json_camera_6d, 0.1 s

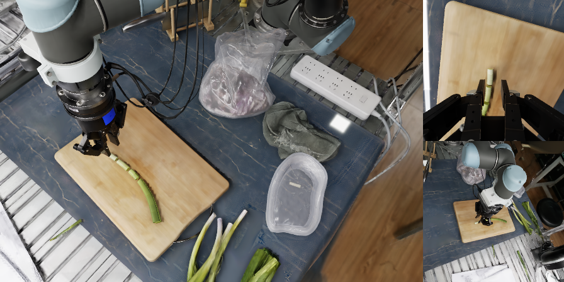R -218 9 774, -4 50 87, 49 -75 45, 26. Camera 754, 4 -49 -87
{"arm": {"position": [-0.218, 0.009, 0.774], "rotation": [-0.870, -0.445, 0.214, 0.492, -0.746, 0.449], "gripper": 0.026}}

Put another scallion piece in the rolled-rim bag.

{"arm": {"position": [-0.269, -0.016, 0.794], "rotation": [-0.852, -0.470, 0.229, 0.522, -0.731, 0.441], "gripper": 0.026}}
